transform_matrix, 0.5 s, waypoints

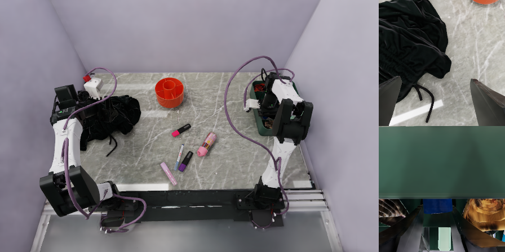R 405 -424 65, -2 -10 -100, 100 2 -3, 34. L 332 335 217, 73 -33 -60, -32 -94 12, 86. Camera -175 11 956, 50 -2 -86, -1 -100 2
right matrix: -0.019 1.000 -0.025 0.405 0.995 0.017 -0.095 -0.424 -0.095 -0.026 -0.995 0.065; gripper: 0.034
left matrix: 0.601 -0.323 0.731 0.332 -0.103 -0.938 -0.330 0.335 0.792 0.123 -0.597 0.217; gripper: 0.086

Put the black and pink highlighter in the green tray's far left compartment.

right matrix: -0.159 0.987 -0.026 0.398 0.987 0.160 0.020 -0.324 0.024 -0.022 -0.999 0.122; gripper: 0.035
left matrix: 0.601 -0.324 0.731 0.332 -0.104 -0.938 -0.331 0.334 0.793 0.123 -0.597 0.217
